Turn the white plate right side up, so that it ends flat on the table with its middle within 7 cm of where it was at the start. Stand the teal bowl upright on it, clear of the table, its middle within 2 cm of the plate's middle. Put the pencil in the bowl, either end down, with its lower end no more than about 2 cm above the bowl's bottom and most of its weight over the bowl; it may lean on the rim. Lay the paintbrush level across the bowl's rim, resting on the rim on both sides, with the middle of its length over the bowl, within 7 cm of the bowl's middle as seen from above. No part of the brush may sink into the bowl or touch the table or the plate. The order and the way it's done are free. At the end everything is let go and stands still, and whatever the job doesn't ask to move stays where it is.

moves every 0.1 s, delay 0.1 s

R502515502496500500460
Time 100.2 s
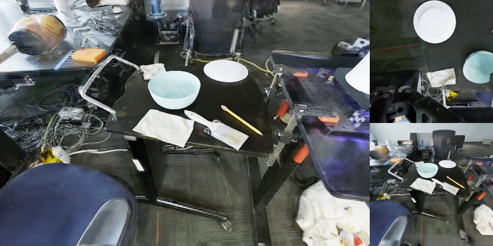C545 R552485414481597515489513401088e668412345

R504530504493500499460
R505543506489500499460
R502539504490499500460
R500542503489499501460
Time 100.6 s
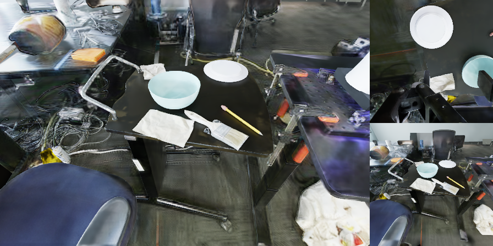C545 R555492415483598509487507401060e666410347

R499543503489499501460
R500547503488499501460
R500539503490499501465
R500540503490499501475
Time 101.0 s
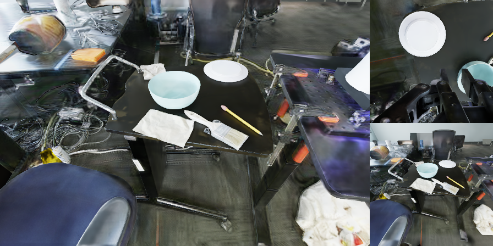C545 R556505417484599499487496401020e661407352

R499542504490499501485
R500546505488499501495
R500539504490499501500
R501541506491499501500
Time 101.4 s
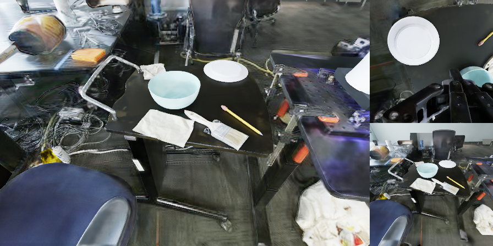C545 R557517418484598488486485402000e653404359

R500541508491499500500
R500545510489499500500
R500537511492499500500
R501539514493499499500
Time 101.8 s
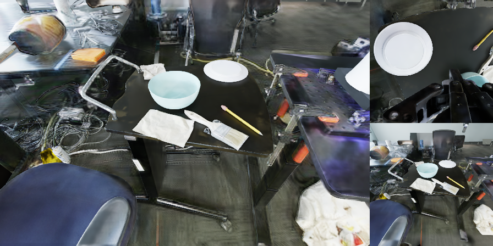C545 R558529417484596476487474404000e643402366

R501541514492499499500
R502546515491499499500
R504539516494499497500
R507541519495498495500
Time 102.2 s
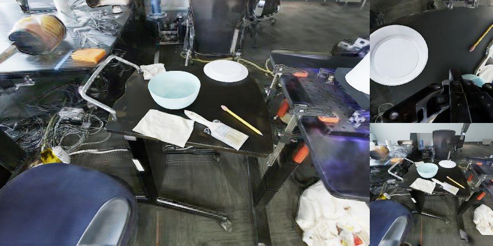C545 R559540418480592465486462409000e624401371

R507543518494497494500
R507548517491497495500
R508543515493496495500
R508546514491497496500
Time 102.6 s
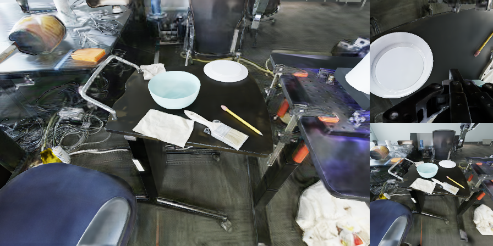C545 R560551421483589458485456412000e594406370

R506546512490498498500
R504546511488499500500
R503539510490499500500
R502535509490499501500
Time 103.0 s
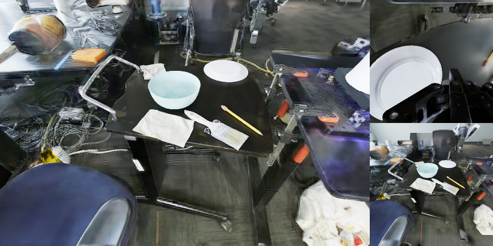C545 R563564423487586450484449416000e576418376

R499530508491500501500
R497526507492500502500
R497522506493500502500
R497518505494500502500
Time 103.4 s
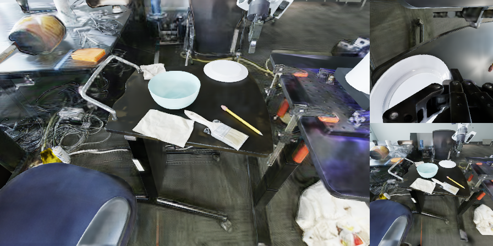C545 R564573425489582444484442420000e569429384

R497514503495500502500
R497511503496500503500
R496509502496501503500
R496508501496501503500
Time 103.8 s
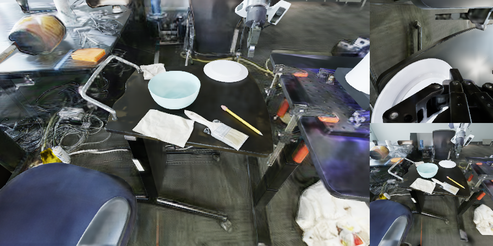C545 R565578426490580440484440422000e566434388

R497508501496501503500
R497507501497501503500
R497504500497501503500
R496502500498501503500
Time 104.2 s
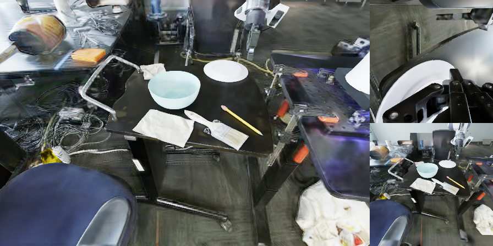C545 R565580427490578439483438423000e566437390

R495500499498501503500
R495499499498501503500
R495498499498501503500
R496498499498501503500
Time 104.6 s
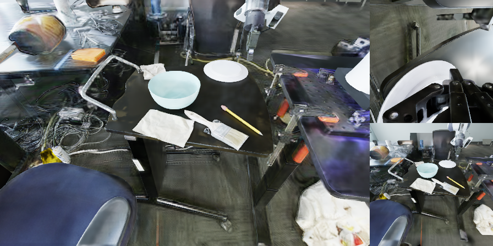C545 R565581427490578438483437424000e565438391

R497499499499501503500
hold
hold
hold
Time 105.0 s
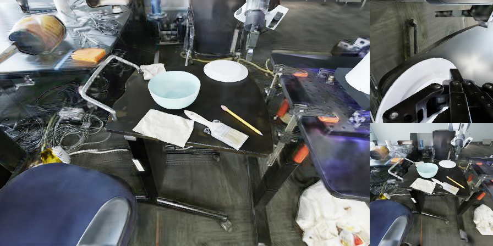C545 R564581427487577437484436425000e566438392

hold
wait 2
R500512497
R500525494
R501530492
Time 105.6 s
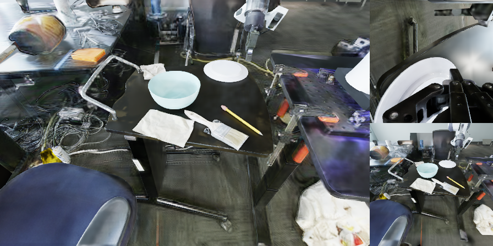C545 R563581426486576437485435425000e566439392

R503533494
R504527499
R504521503502499498500
R503516506503499499500
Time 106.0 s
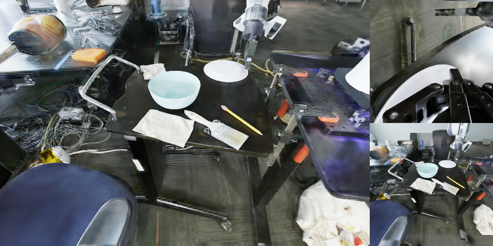C545 R563588422486575436485434426000e564443394

R502513507503499499500
R502512507503500499500
R503512506503500499500
R503513506503500499500
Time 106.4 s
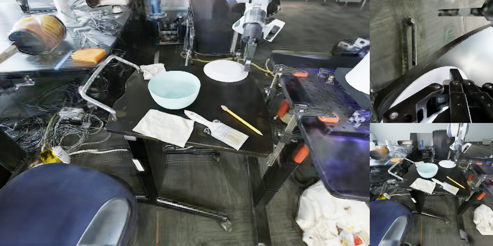C545 R563591423486575436485434426000e563445395

R503513505503499499500
R495512507503499498500
R488511510503499498500
R480511512503500498500
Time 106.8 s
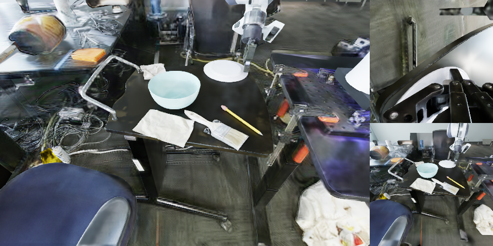C545 R562591423486575436486434426000e563445395

R476511513502500498500
R475511513502501497500
R475511513502501496500
R479511512501501496500
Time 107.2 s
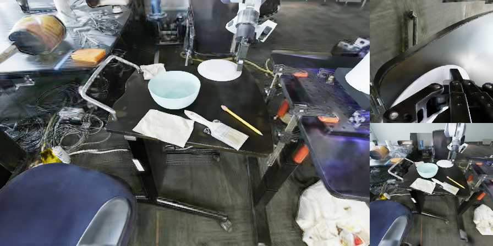C545 R555591425485576436488435425000e563446395

R483512510501501496500
R488501508501501496500
R492491506501501496500
R495478509499504496540
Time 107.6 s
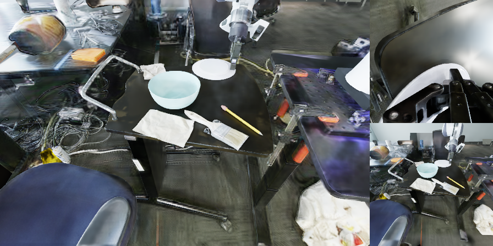C545 R549591428485576437488435425000e563447395

R496466511497507497540
R499458519494513498537
R502454526492518500527
R504457532490522501518
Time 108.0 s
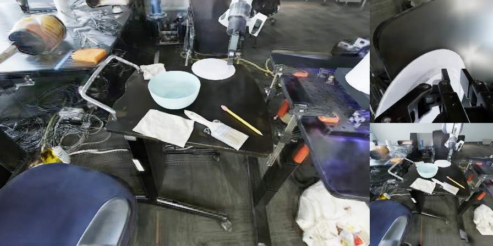C545 R546585431480575436483433427026e565445396

R504462535489525502509
R500473535489525503500
R497484532489523502500
R495492526491519501500
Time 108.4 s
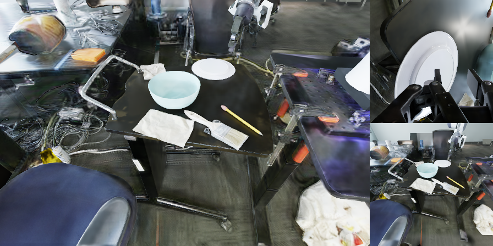C545 R547574443462567437471426439040e573442404

R493500520492514500500
R493505515493511499500
R493508512493509499500
R495509510494508498500
